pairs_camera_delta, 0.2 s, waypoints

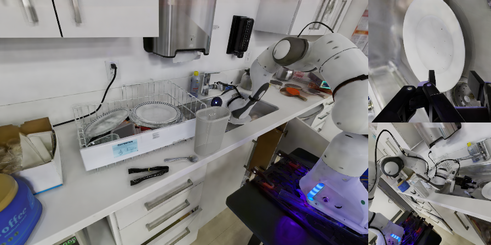R 329 -44 1296, 45 20 87, -42 91 1, 46. Camera 564, 7 -85 -52

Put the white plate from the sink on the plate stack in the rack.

position x=-9 y=+32 z=+43 rotation rx=-0.9 ry=+4.4 rz=+3.4 grip=-1
